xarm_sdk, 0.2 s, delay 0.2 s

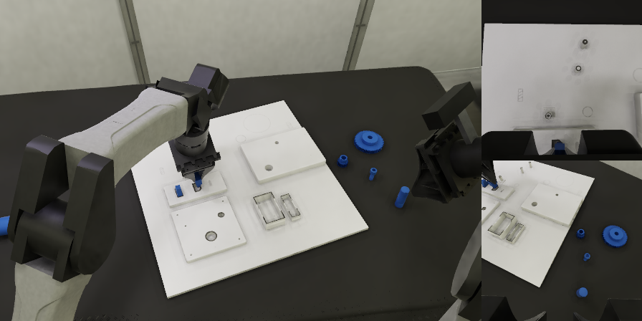R 283 -374 125, 57 41 -71, 57 -82 -1, 31. L 437 -5 44, 44 6 -90, 19 -98 3, 9. Camera -121 -5 711, 66 -10 -75, -16 -99 -1
right.set_servo_cartesian([283.5, -373.6, 125.1, -179.4, -44.6, 34.5])
right.set_gripper_position(362)
left.set_servo_cartesian([436.7, -5.5, 44.4, 178.1, -26.2, 11.8])
left.set_gripper_position(109)

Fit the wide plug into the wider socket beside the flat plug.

right.set_servo_cartesian([283.5, -373.5, 125.0, -179.5, -44.6, 34.5])
right.set_gripper_position(357)
left.set_servo_cartesian([433.4, -2.7, 37.0, 179.3, -24.9, 11.3])
left.set_gripper_position(0)
